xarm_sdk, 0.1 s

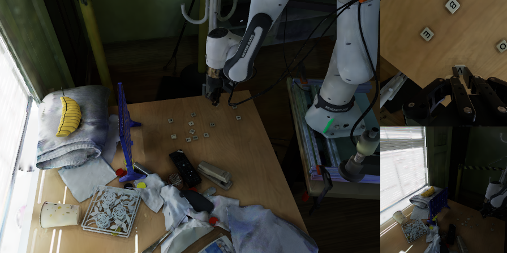R 427 -95 44, -3 0 -100, 53 84 -2, 17. Camera 483 876 1020, 4 -65 -76, -100 -6 0
arm.set_servo_cartesian([427.1, -94.5, 43.8, -178.8, -1.6, 147.6])
arm.set_gripper_position(162)

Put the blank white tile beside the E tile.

arm.set_servo_cartesian([388.4, -99.0, 46.7, -179.8, -0.3, 179.3])
arm.set_gripper_position(4)
